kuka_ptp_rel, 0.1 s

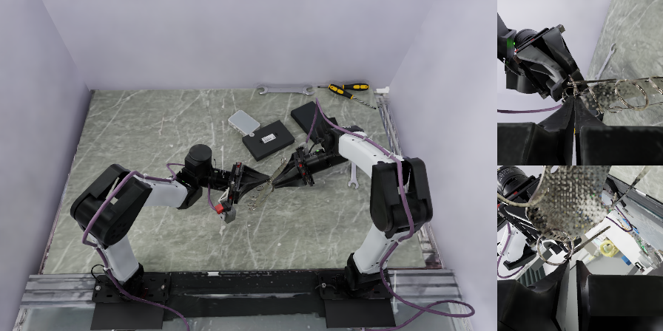R joints 11 100 66 -55 -66 39, 239 -91 176, -17 90 -41, -55 -43 -72, 8. L joints -36 101 40 49 65 84, 251 -55 168, -21 -98 -7, -25 12 -96, 2. Camera -178 11 957, 52 -3 -86, -2 -100 2

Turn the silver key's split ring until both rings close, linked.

R: PTP_REL {A1 -1.20, A2 0.25, A3 0.97, A4 -3.03, A5 0.11, A6 -2.65}
R: GRIP(7.6)
L: PTP_REL {A1 -0.08, A2 0.00, A3 0.10, A4 -0.06, A5 -0.08, A6 -0.04}
L: GRIP(0.0)
